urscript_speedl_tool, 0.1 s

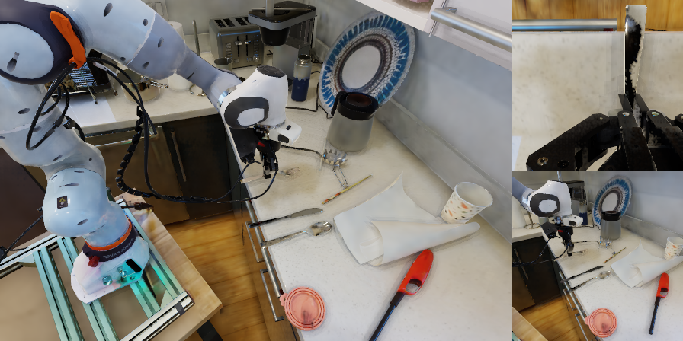R 35 624 607, 0 100 -1, -26 1 97, 9. Camera 658, 0 71 71, 100 0 0

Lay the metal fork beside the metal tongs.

speedl(in_tool([0.000, -0.001, 0.016, 0.00, 0.00, 0.00]), a=5)
rq_move(255)
